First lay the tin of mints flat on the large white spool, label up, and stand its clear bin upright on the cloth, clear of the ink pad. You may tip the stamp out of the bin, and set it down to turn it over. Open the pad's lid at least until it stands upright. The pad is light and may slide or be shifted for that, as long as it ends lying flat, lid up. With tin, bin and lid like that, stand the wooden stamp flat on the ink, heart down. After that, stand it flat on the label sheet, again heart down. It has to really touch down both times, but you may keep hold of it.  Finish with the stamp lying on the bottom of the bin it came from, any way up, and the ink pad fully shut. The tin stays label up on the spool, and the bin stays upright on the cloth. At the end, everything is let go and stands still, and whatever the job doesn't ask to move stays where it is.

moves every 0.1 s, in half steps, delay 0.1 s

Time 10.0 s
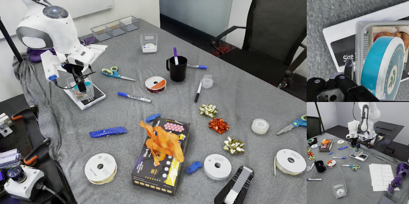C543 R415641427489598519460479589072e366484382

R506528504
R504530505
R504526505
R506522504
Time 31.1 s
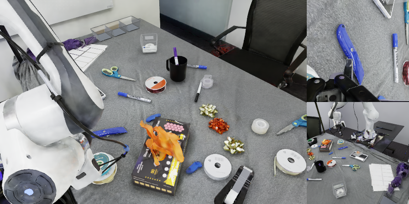C543 R443623355488557581532425558070e393494354

R480492583487518534495
R478492588487520536495
R480494581488518532500
R480494588487518534500
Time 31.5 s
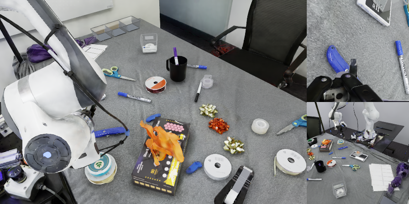C543 R440623366483559579548435559063e389491359

R481494591487520534500
R485494584486520532500
R484496588486520532491
R485496592487522534491
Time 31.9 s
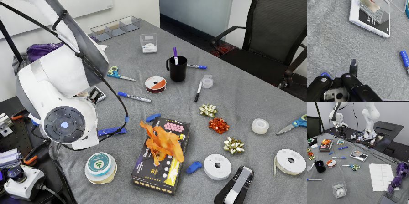C543 R437623380475560576562450560061e386489363

R488496587488522532493
R487498591488524534500
R487498596488524534500
R488498587490524531500
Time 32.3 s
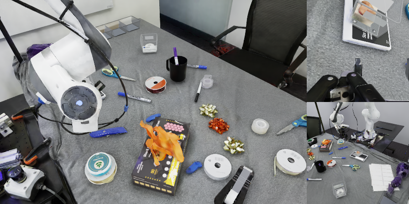C543 R434623391470559575572463558054e384488366

R487498589488524534491
R488500593487524534491
R489500584488522532494
R489502589487522534496
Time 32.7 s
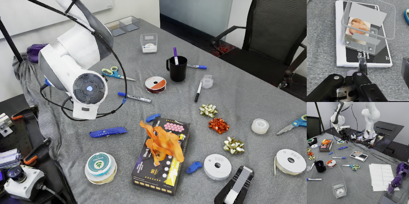C543 R431623403465557574581478555044e383488369

R492502587487522534500
R495504584488522532500
R502506561489518523500
R505508551490516520496
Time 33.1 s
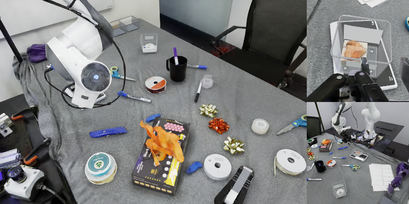C543 R427623416460554574587495550040e382489373

R508510546491516518500
R508510546491516518500
R507510544493514515500
R506510540493512515500
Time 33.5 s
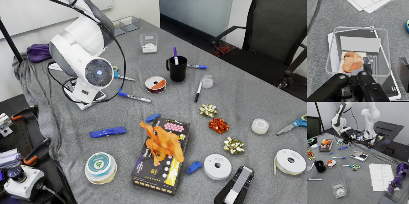C543 R427623421459554574588503547036e383489375

R506510536494512513500
R507508533494512513500
R507508533496510512500
R507506533496510512500
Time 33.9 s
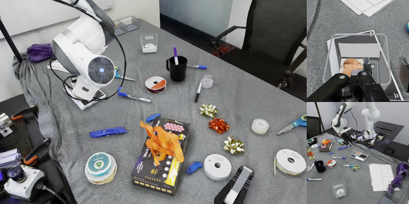C543 R426623424458553574589507545036e383490376

R506506530495510510500
R507504525496510508500
R507504521498508507500
R508504518498508505500
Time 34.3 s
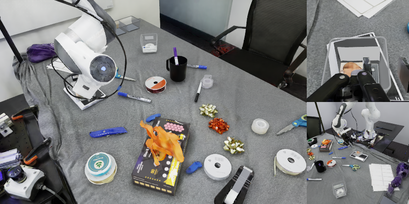C543 R426623426457553573589510544036e383490377

R510504516498508505500
R508504516498508505500
R506504513499506503500
R505504507
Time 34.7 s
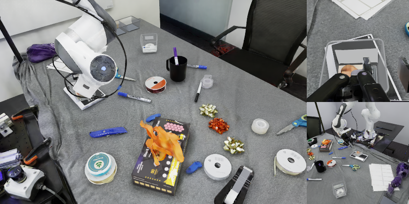C543 R426623427458552574590512542036e383491378

R504504501
R504502499
hold
hold
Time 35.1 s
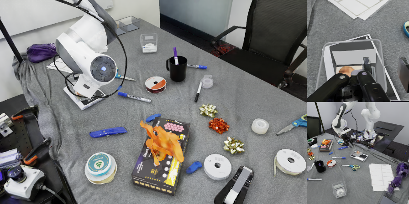C543 R427624428459553574590512541036e383491379

hold
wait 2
R493522517
R487544536500498500500
R482568551
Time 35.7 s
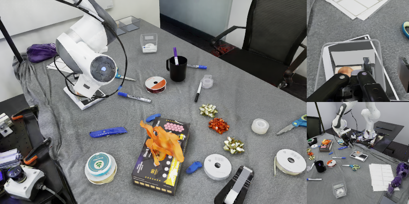C543 R427625430459552575591513540036e384492380

R483564542499494498500
R483564538499494498500
R488560532
R495542521
